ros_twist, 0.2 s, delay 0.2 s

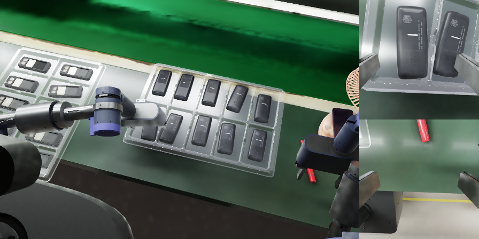R 415 -464 110, 2 1 -100, 4 -100 -1, 90. L 488 31 51, 37 -13 -92, 15 -97 20, 90. Camera -110 -233 1040, 54 15 -83, 27 -96 0

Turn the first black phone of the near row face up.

right_twist: {linear: {x: 0.000, y: 0.000, z: 0.000}, angular: {x: 0.00, y: 0.00, z: 0.00}}
right_gripper: {position: 0.089}
left_twist: {linear: {x: 0.181, y: 0.043, z: 0.003}, angular: {x: 0.41, y: 0.00, z: -0.13}}
left_gripper: {position: 0.055}
